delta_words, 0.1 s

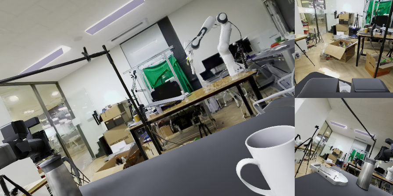R -455 30 748, -14 9 99, 99 0 14, 0. Camera 283, 0 0 100, 90 45 0

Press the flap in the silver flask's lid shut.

R down 20 away 3 tipnear 1
